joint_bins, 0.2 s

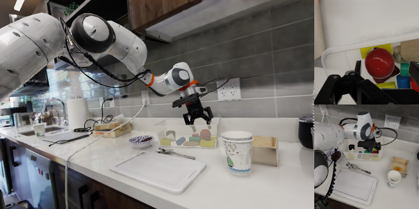R joints -5 45 -11 -74 -9 123 -6, 738 -200 83, 1 -26 -97, 2 97 -26, 76. Camera 11 -502 268, 79 61 -5, 61 -79 -11

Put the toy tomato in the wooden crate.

127 129 128 127 128 132 127 223
